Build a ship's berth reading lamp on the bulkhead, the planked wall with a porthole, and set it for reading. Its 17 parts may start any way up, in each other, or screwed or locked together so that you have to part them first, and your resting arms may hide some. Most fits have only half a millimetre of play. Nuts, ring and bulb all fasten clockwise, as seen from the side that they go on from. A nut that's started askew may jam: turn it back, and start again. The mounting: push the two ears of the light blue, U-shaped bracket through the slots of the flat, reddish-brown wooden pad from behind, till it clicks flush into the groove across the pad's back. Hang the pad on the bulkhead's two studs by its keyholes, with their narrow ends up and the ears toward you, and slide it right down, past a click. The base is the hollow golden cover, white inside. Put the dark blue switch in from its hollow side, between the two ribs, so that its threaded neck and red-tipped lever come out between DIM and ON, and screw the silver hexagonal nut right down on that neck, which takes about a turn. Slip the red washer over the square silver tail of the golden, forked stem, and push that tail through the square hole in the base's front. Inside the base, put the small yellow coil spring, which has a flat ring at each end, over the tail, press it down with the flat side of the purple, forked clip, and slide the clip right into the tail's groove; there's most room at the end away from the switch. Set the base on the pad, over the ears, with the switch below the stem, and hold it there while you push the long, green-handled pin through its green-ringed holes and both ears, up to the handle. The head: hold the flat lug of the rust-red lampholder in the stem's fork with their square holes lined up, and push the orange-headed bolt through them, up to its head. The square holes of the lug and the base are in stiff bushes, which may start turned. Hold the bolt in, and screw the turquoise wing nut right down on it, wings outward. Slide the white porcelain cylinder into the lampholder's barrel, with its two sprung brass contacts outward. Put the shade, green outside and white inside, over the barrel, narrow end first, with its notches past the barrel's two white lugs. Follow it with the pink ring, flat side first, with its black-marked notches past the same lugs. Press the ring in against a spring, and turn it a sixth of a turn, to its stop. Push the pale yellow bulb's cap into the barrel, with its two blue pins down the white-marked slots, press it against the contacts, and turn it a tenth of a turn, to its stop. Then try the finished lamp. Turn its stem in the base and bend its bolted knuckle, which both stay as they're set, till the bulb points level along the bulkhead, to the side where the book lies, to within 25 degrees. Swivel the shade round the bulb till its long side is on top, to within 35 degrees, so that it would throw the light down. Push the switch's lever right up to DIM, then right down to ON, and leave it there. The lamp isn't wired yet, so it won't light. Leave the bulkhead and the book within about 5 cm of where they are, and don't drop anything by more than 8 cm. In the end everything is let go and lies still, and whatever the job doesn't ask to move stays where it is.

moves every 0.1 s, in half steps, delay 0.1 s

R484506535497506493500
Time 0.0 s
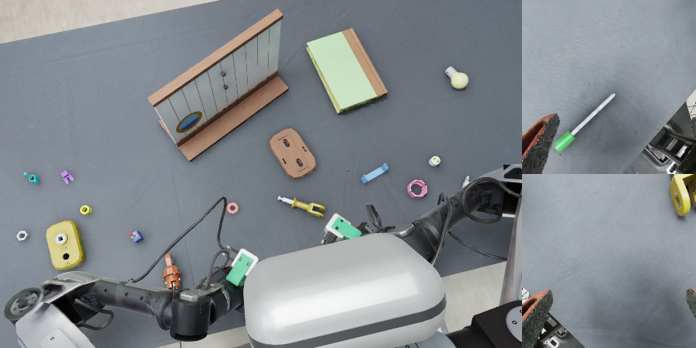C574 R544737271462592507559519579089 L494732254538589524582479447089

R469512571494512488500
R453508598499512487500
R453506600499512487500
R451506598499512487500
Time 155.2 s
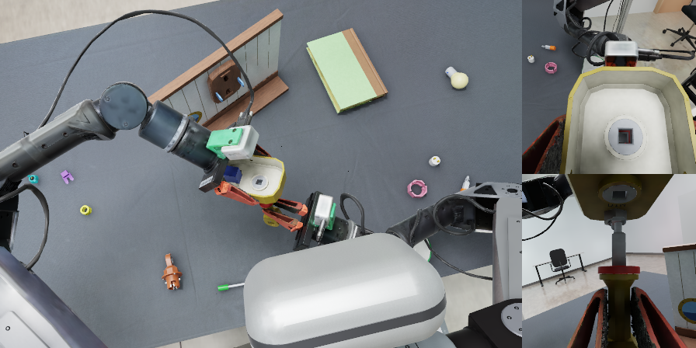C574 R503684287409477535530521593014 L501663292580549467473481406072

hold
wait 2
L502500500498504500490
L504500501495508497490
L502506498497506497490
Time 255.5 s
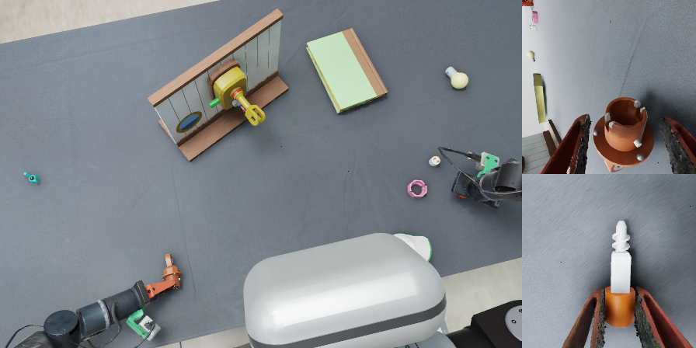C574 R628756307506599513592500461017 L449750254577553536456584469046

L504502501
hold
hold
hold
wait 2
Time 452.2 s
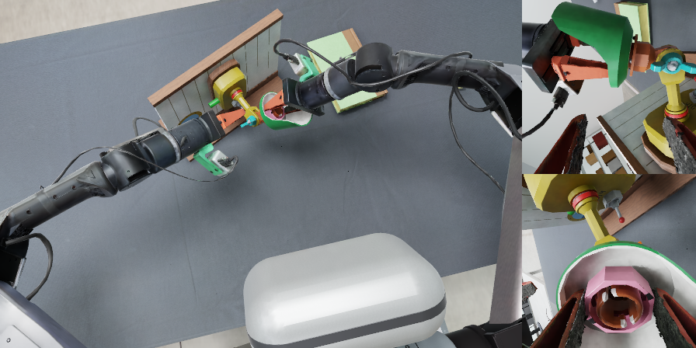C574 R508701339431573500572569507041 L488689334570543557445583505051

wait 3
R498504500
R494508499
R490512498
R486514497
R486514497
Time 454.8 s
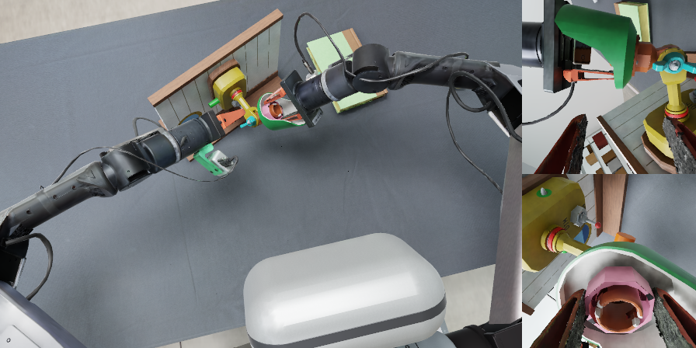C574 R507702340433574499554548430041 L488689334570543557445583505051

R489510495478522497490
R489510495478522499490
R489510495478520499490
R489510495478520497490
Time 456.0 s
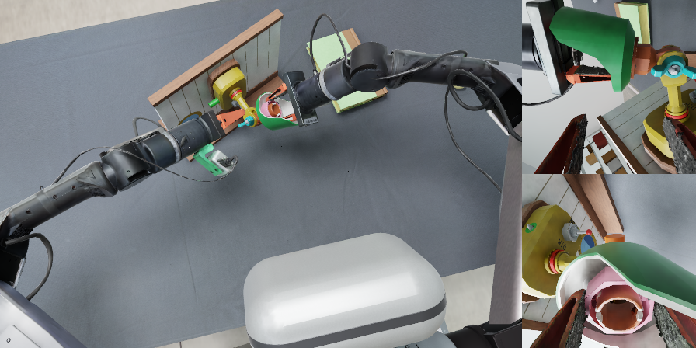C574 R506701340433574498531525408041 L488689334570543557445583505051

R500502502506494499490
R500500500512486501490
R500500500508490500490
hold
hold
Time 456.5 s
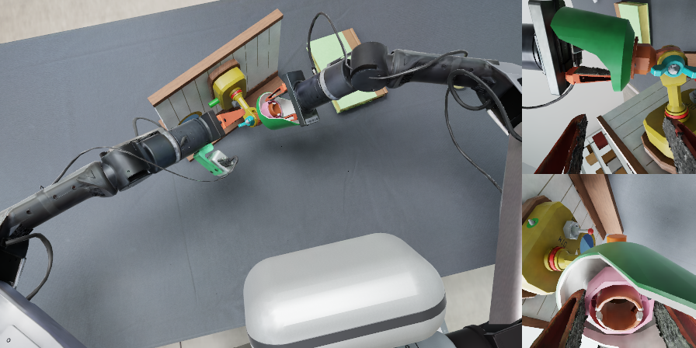C574 R506701340433575498535529411041 L488689334570543557445583505051

hold
R500500502500500500514
R498500502500500500509
R498500500500500500505
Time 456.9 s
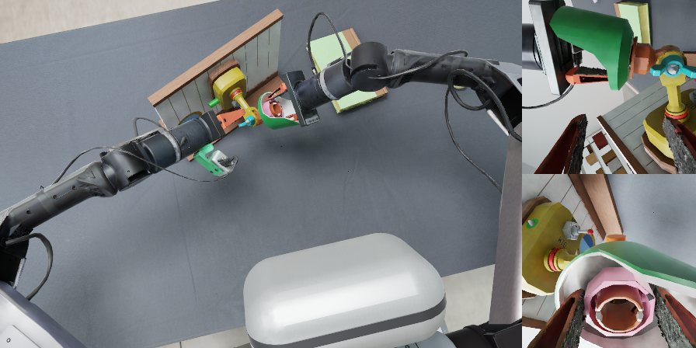C574 R506701340434575498535529411046 L488689334570543557445583505051

hold
hold
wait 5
R530464505
R562430508
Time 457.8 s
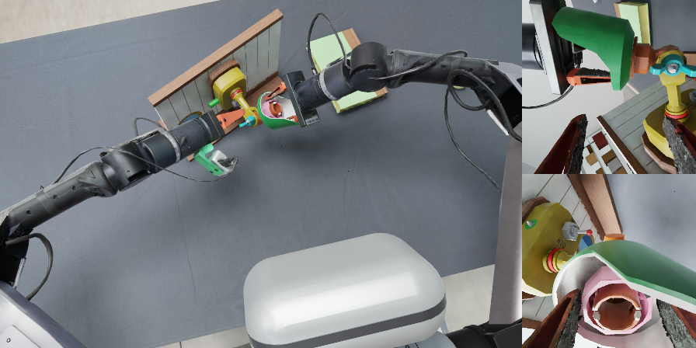C574 R507700339434575496536528411048 L488689334570543557445583505051

R583412525506502501500
R597414545512502503500
R596448573523496505511
R595478595534490506511
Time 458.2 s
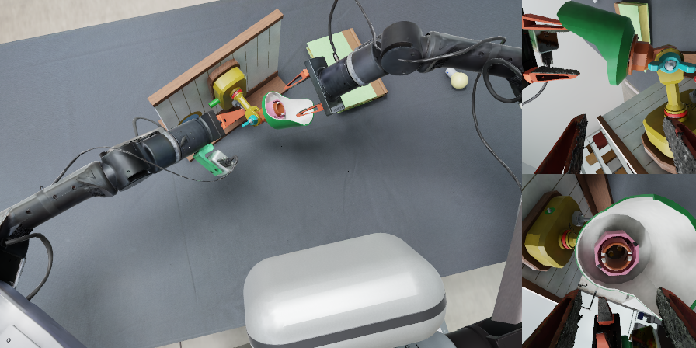C574 R518688342433574497541533415051 L488689334570543557445583505051

R598496600536492506507
R600502591533492508500
R604510583533494508500
R608512582534496506500
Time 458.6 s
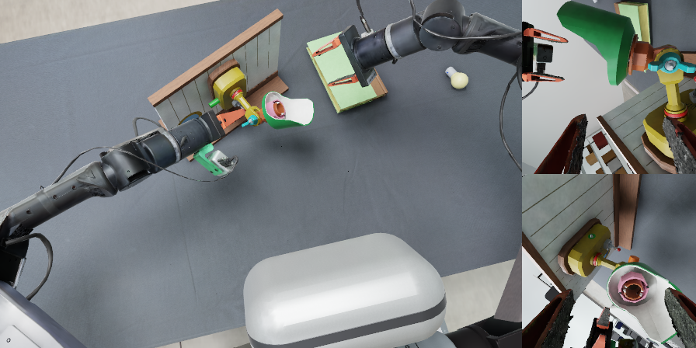C574 R534687358429570507549556434060 L488689334570543557445583505051

R612516575532498505500
R613518571530500505500
R617524564528502502500
R620526560528504502500
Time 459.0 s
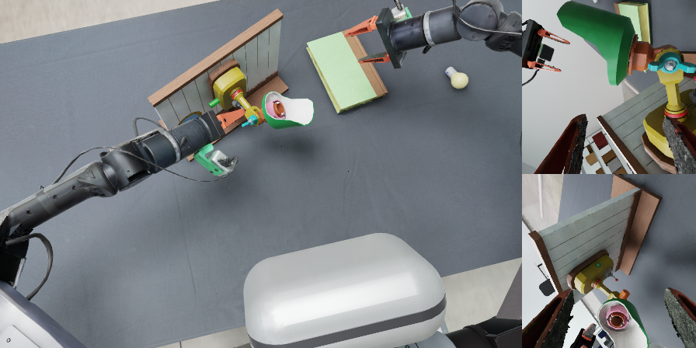C574 R553690372426564519552574456060 L488689334570543557445583505051

R621530554529506500500
R624534551527508498500
R624536542526508496500
R624538541526510494500
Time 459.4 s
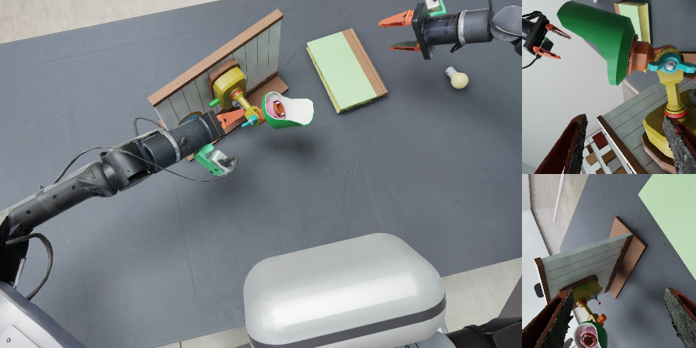C574 R573696382426559532553581474060 L488689334570543557445583505051

R626542533527510492500
R627544529525510489500
R629548521523510487500
R626550516524508483500
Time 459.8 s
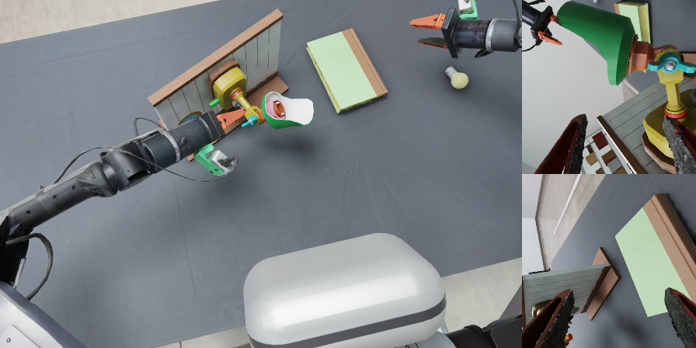C574 R590703388429556544557581489060 L488689334570543557445583505051

R625554508523508481500
R622556503521506478500
R620560496520504476500
R617564492520504474500
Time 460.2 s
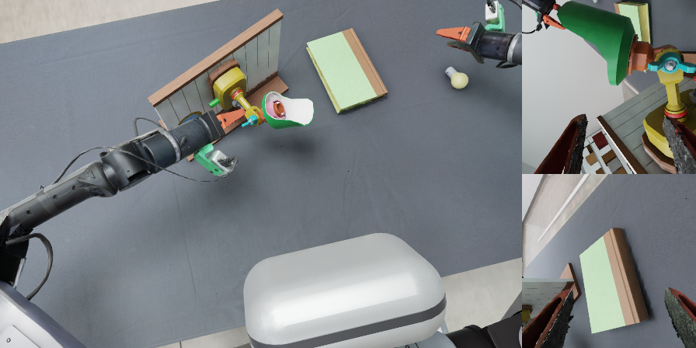C574 R612715390438556555570572505060 L488689334570543557445583505051

R610572484519500470500
R608576475518498467500
R591584469514492466500
R578590462512490466500
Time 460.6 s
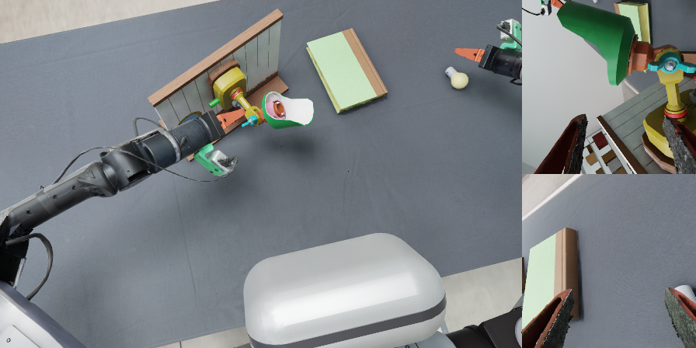C574 R629730387448560561583552520060 L488689334570543557445583505051

R560596454512482464500
R549600448511474459500
R535562465503486476500
R518522486
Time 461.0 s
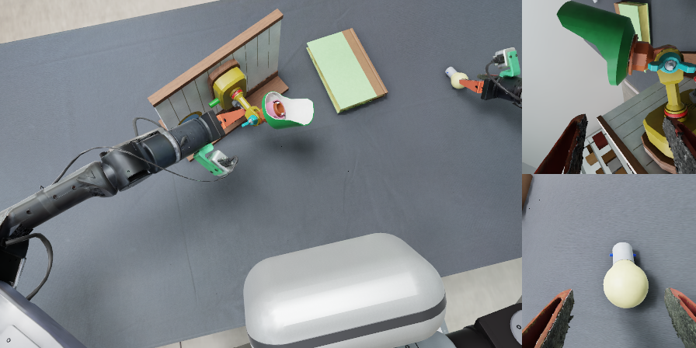C574 R637747378454567558588529537060 L488689334570543557445583505051

R512496501
R514492503
R514490501
R512490501
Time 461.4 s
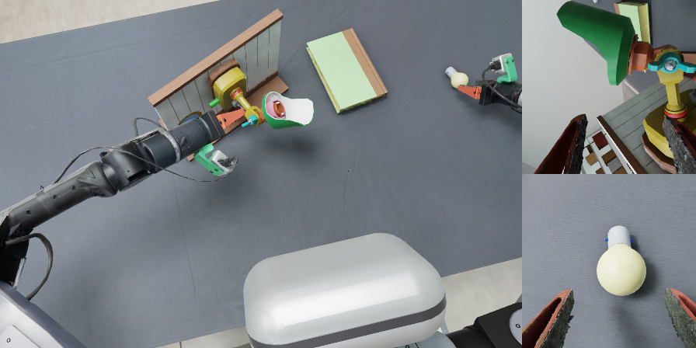C574 R637748378454567558589529536060 L488689334570543557445583505051

R510492500
R506494501
R506496501
R504496501
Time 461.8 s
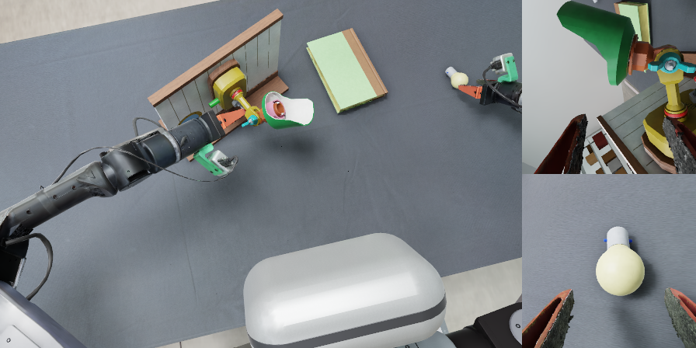C574 R638747378454567558589529536060 L488689334570543557445583505051

hold
hold
hold
hold
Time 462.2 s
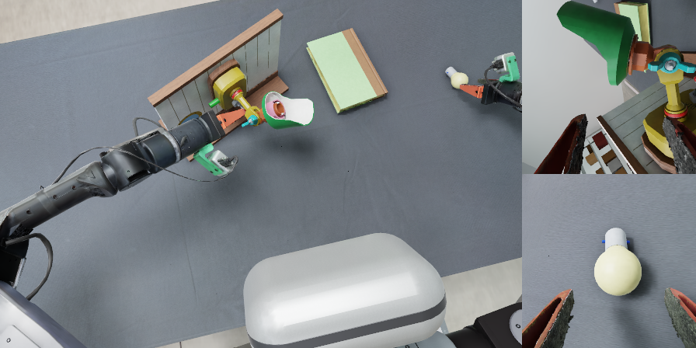C574 R638747378454567559589529536060 L488689334570543557445583505051

hold
R503504497504496484500
R508506492507490469500
R498488498517484461500
R492470506528482459500
R493474505520486476500
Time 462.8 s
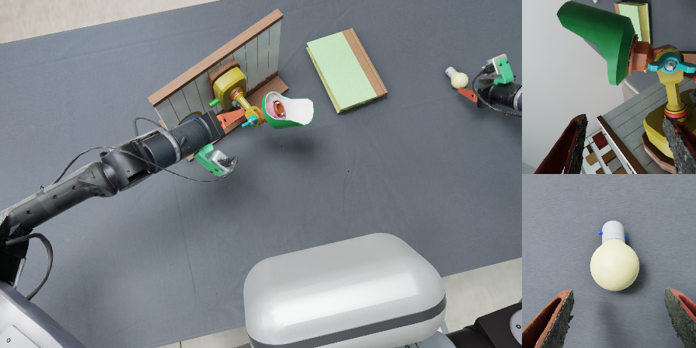C574 R638746379467570563589501545060 L488689334570543557445583505051

R500488498506494493500
R508498500
R504498501
hold
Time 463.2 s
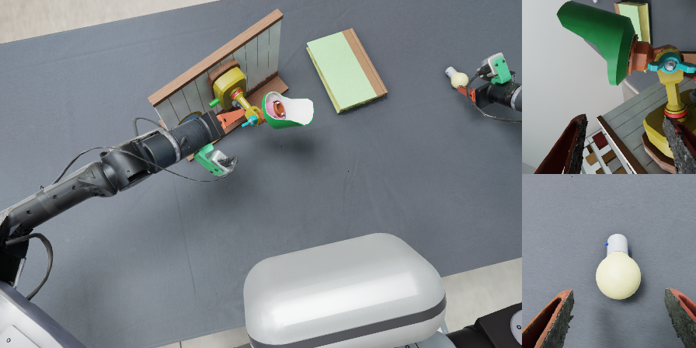C574 R637745379467570564588498547060 L488689334570543557445583505051

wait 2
R499518506498500498500
R493534511497500497500
R492532508
R475534509
R481530512
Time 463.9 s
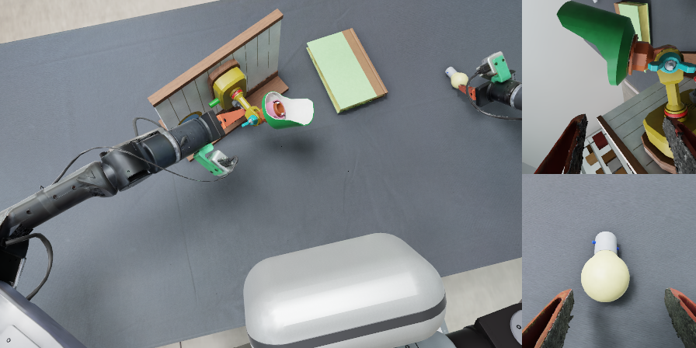C574 R638748381469570564588496547060 L488689334570543557445583505051

R485528513
R485520505
R485518503
R489518504
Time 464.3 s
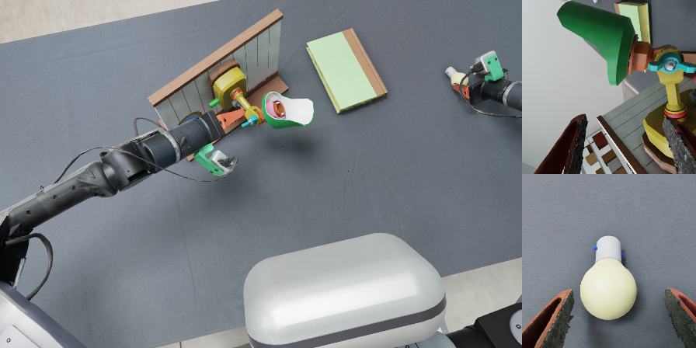C574 R637750383469570564588496547060 L488689334570543557445583505051

R490520506
R487522505
R486522507
R487518503
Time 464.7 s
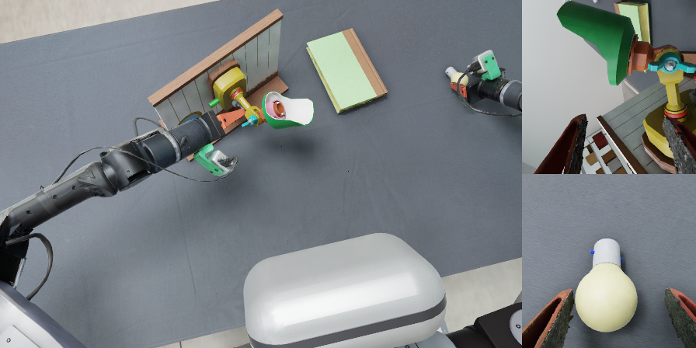C574 R636753385469570564588496547060 L488689334570543557445583505051

R490512500
R493510496
R497508497
R497508497
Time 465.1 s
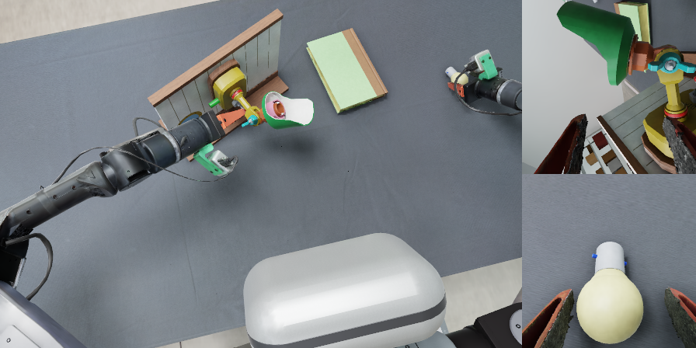C574 R636753386469571564588496547060 L488689334570543557445583505051

R495508495
R495506497
R498504498
hold
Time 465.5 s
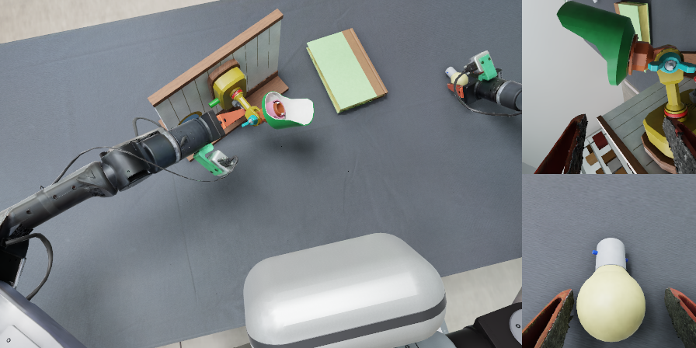C574 R635754385469571563588497547060 L488689334570543557445583505051

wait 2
R495496503
R491494504
R490492506
R489492504
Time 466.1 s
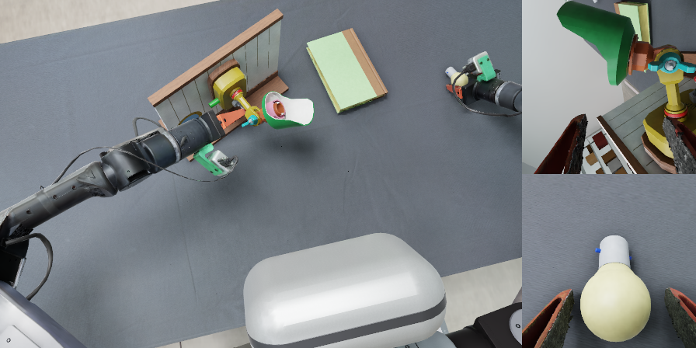C574 R634755385469572563588497547060 L488689334570543557445583505051

R490492506
R495492505
R501492506
R501492506
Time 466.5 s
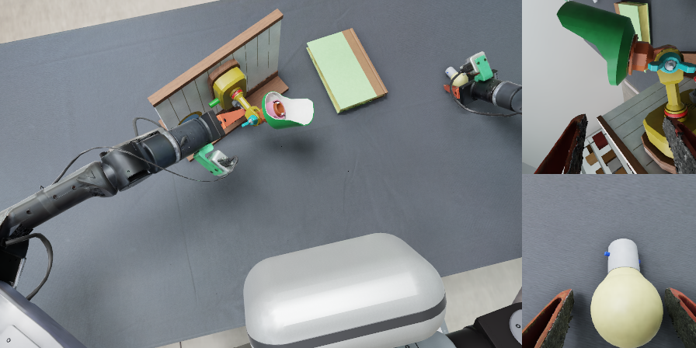C574 R633755385469572562588497547060 L488689334570543557445583505051

R501492506
R501492506
R499494504
hold
hold
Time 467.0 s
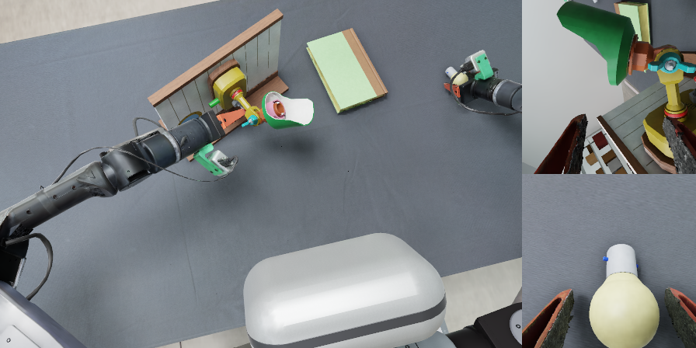C574 R633754386469571563588497547060 L488689334570543557445583505051

R502500500498500500462
R500500500498500500462
R500500500500500500476
R498500500500500500482
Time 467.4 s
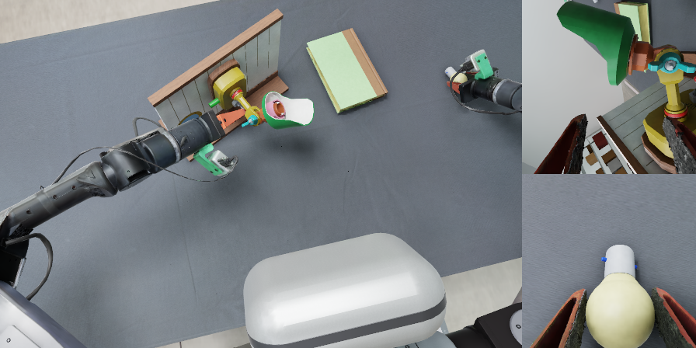C574 R633754386469571563588497547041 L488689334570543557445583505051

R500500498498500500482
R500500500500500500482
hold
hold
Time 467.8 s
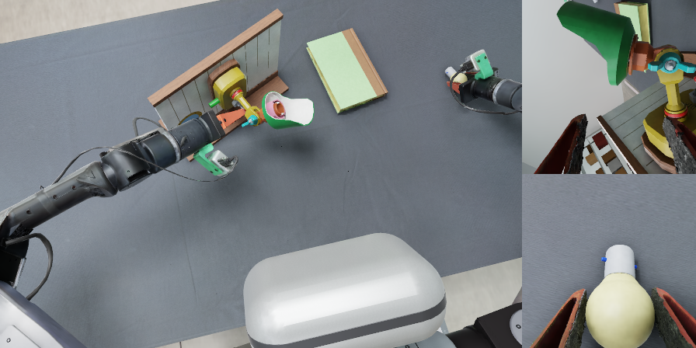C574 R633754386469572563588497547041 L488689334570543557445583505051

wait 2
R499458496500498498490
R494416492501496496490
R468396489507482489490
R457400482510474482490
R434416473510468482490
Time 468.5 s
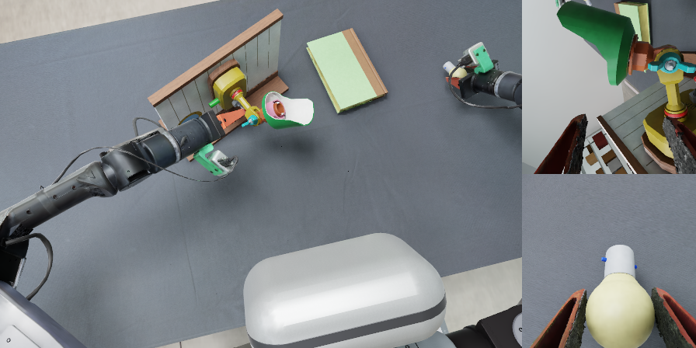C574 R626740383468573560582490556041 L488689334570543557445583505051

R424420472510468484490
R420424472508468483490
R418426473510468482490
R416426473510466482490
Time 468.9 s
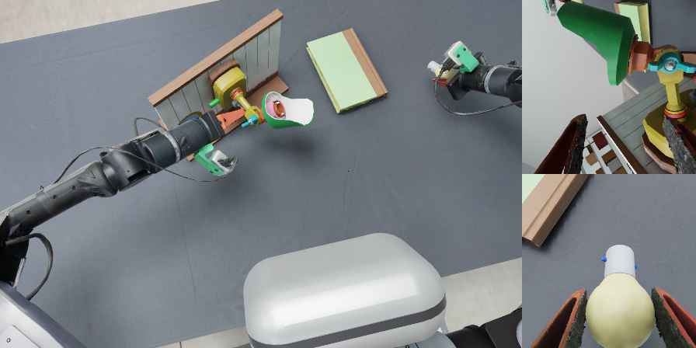C574 R609727376464575555565477573041 L488689334570543557445583505051

R412428472510464484490
R408430473510464484490
R410432471510466482490
R408432471510464482490
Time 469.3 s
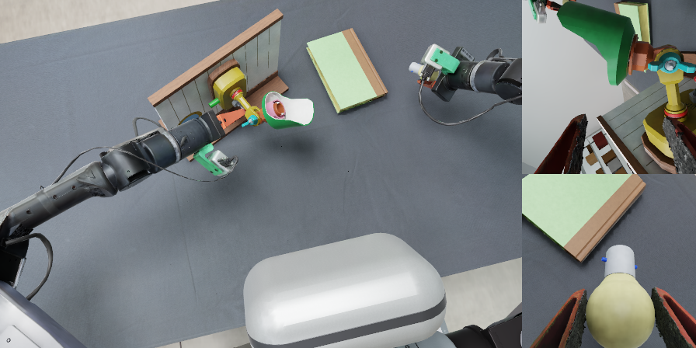C574 R596716370462577551546468583041 L488689334570543557445583505051

R400432471510462482490
R400434469508464481490
R397436466508462481490
R396438468510462482490
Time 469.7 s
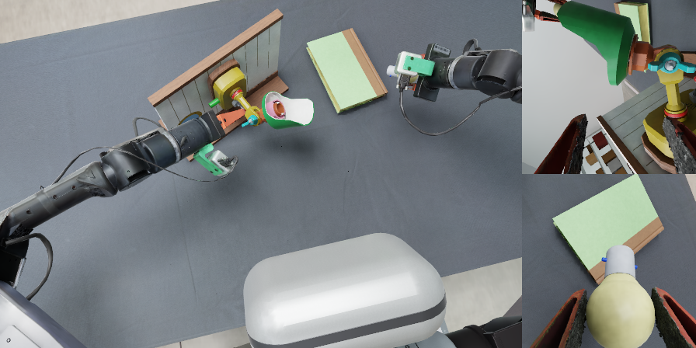C574 R577704363462581545516458589041 L488689334570543557445583505051

R395440466510462482490
R393444463508460481490
R392444463508460481490
R393444465508460481490
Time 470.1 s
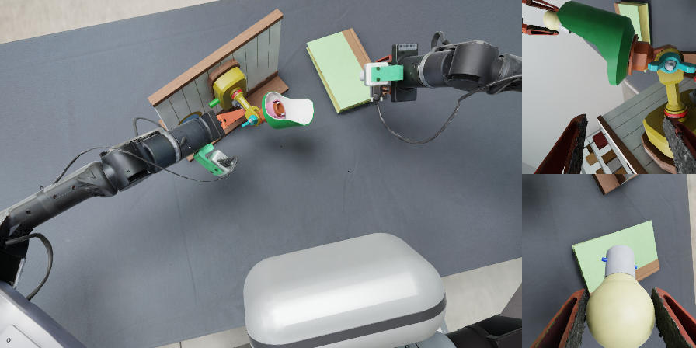C574 R559694357463584539488453588041 L488689334570543557445583505051

R393446465508460481490
R391450465509462479490
R390452463509462479490
R386456460509460479490
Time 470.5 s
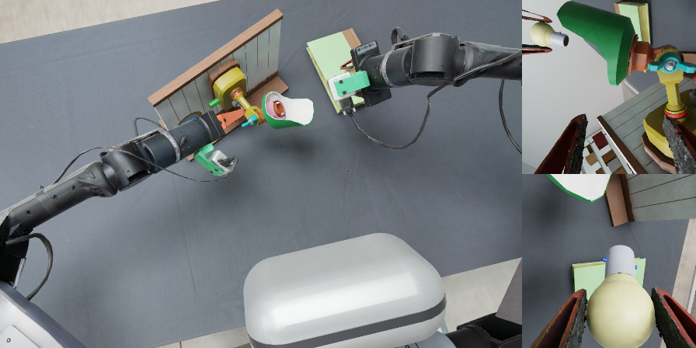C574 R540685350466588534459453578041 L488689334570543557445583505051

R388462460509460479490
R394508470507472487490
R402552480504484493490
R442552485499492496490
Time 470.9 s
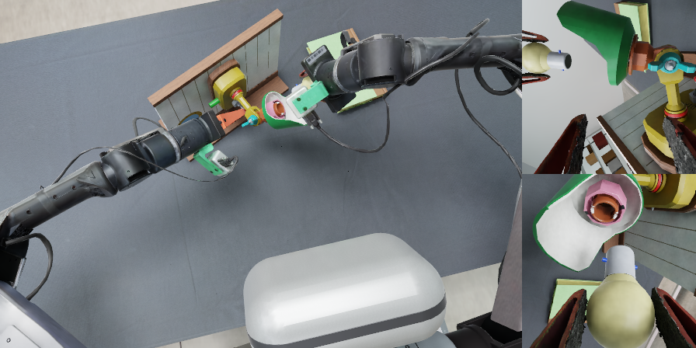C574 R521684345468589533441454566041 L488689334570543557445583505051

R476530486
R495506497
hold
hold
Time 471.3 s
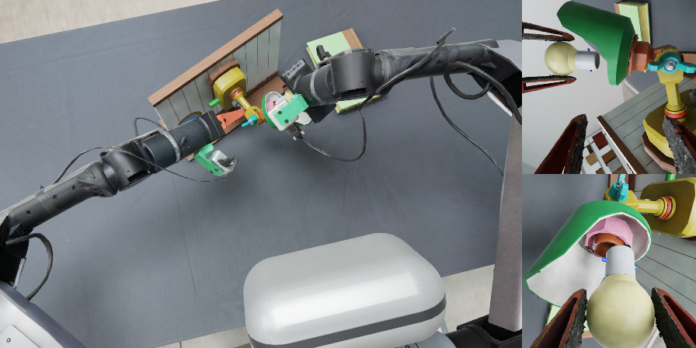C574 R517688343468590530439456565041 L488689334570543557445583505051

R508508500501502506490
R515514499502502511490
R517516498500502508490
R517518498499502506490
R513516499501502506490
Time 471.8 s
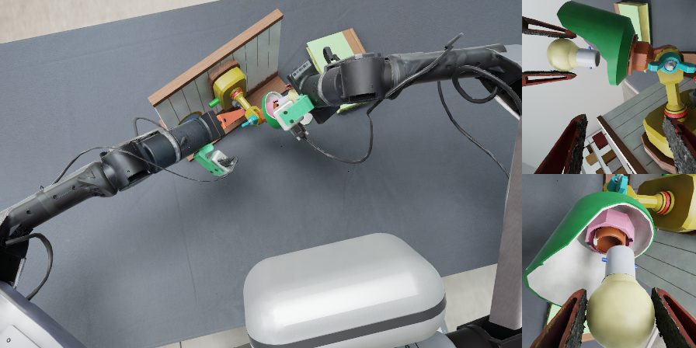C574 R519690343463587532442451566041 L488689334570543557445583505051

R515516497500502508490
R513514497501502506490
R506512499
R496508499
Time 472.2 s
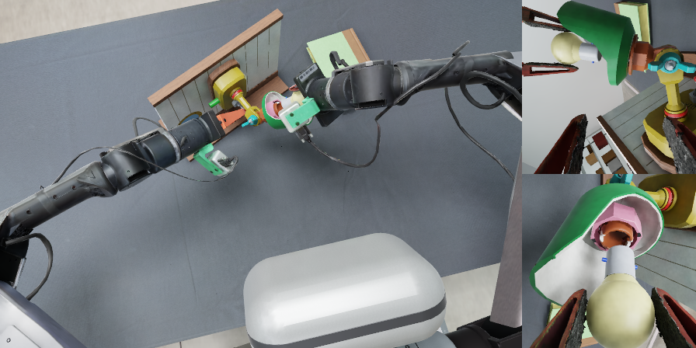C574 R521692343460585534445449566041 L488689334570543557445583505051

R492508498
R494508499
R497506497
R497504497
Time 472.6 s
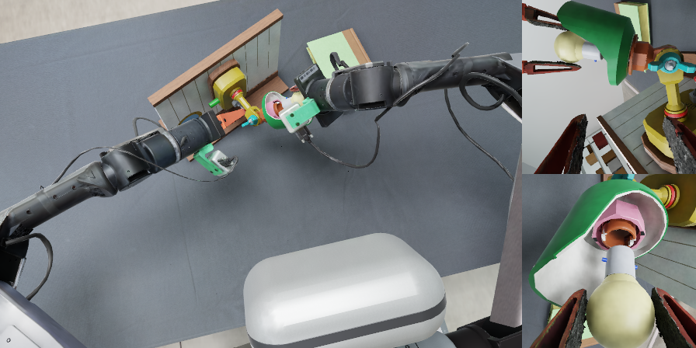C574 R521693343460585534446449566041 L488689334570543557445583505051

R497502497
R497502497
R497502497
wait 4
R500496500498498500490
R500490498498496500490
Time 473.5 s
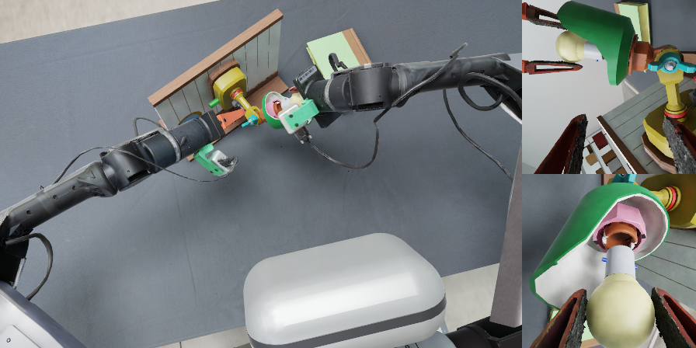C574 R521693343460585534446449566041 L488689334570543557445583505051

R500494500
R498500502
R496502501
R496504499
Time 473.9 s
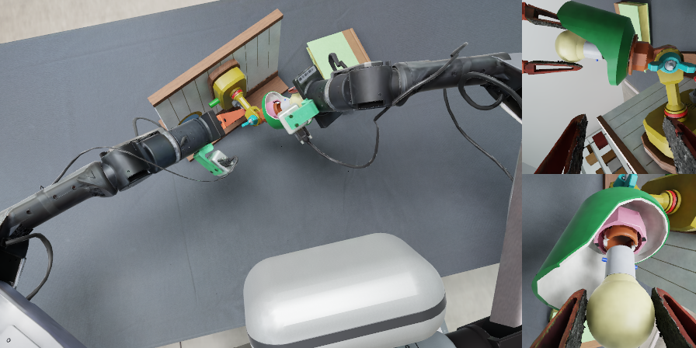C574 R520693343460586532445449566041 L488689334570543557445583505051

hold
hold
hold
hold
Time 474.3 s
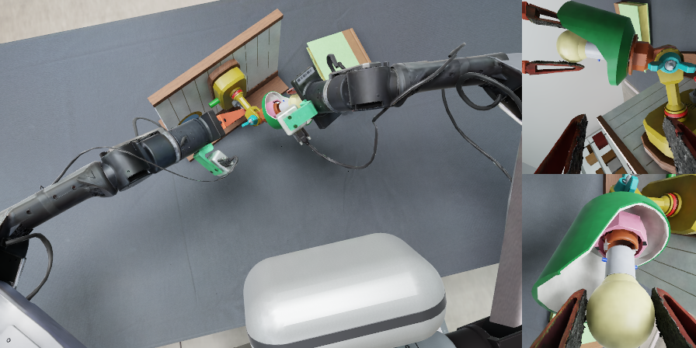C574 R520693342460586532444449566041 L488689334570543557445583505051

R498502502
R496506501
R494508499
R492508498
R492508498
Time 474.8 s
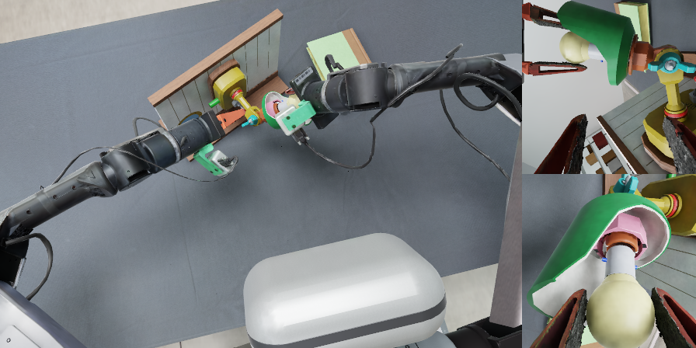C574 R519694343460586532444449566041 L488689334570543557445583505051

R492508498
R492508498
R492508498
R492508498
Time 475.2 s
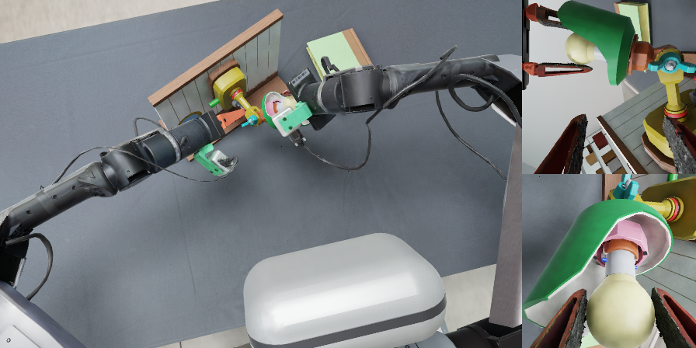C574 R517696343460586532444449566041 L488689334570543557445583505051

R492508498
R492508498
R490508498
R500500500
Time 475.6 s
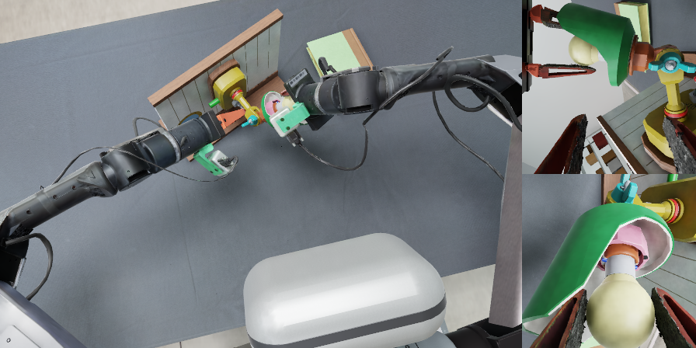C574 R517696343460586533444449565041 L488689334570543557445583505051

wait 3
R500500502504498501490
R500500502508494500490
R498502500510492500490
R498502500510490500490
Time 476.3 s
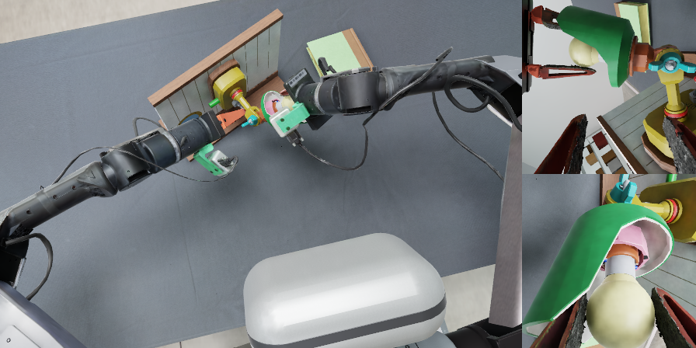C574 R516696343459584535443447562041 L488689334570543557445583505051

R498502498502496500490
R497506497496504501490
R497504497492508500490
R497504497490508498490
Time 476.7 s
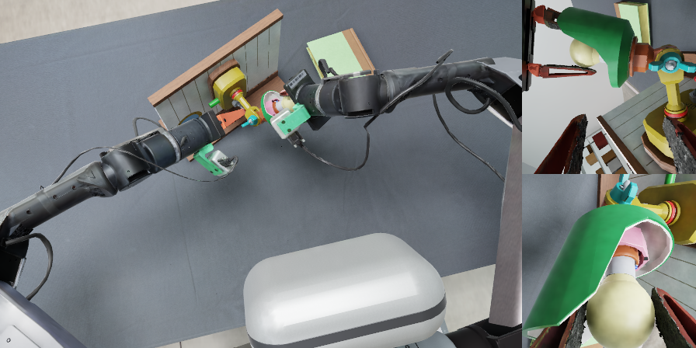C574 R516696343459584535443447563041 L488689334570543557445583505051

R496502499492508498490
R496502499492508500490
R500500500500500500490
R500500500500500500490
